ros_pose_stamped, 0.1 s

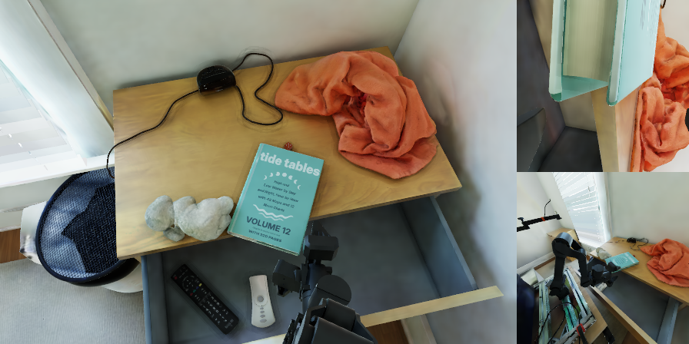R 370 -128 16, 94 -12 -32, 31 -4 95, 86. Camera 155 2 753, 46 -2 -89, -6 -100 0
pose: {position: {x: 0.3699, y: -0.1277, z: 0.0160}, orientation: {x: 0.609, y: 0.536, z: 0.389, w: 0.437}}
gripper: {position: 0.0860}

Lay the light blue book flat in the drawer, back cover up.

pose: {position: {x: 0.3744, y: -0.1129, z: 0.0149}, orientation: {x: 0.607, y: 0.543, z: 0.388, w: 0.432}}
